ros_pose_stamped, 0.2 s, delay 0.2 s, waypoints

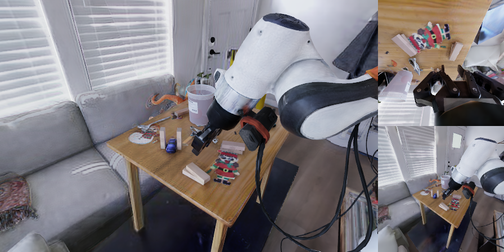R 549 210 97, 42 -1 -91, 4 100 1, 46. Camera 339 587 433, 47 -71 -53, -83 -56 1
pose: {position: {x: 0.5493, y: 0.2097, z: 0.0971}, orientation: {x: 0.021, y: 0.977, z: 0.000, w: 0.213}}
gripper: {position: 0.0464}

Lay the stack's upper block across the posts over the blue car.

pose: {position: {x: 0.5463, y: 0.2253, z: 0.0936}, orientation: {x: 0.076, y: 0.985, z: -0.006, w: 0.157}}
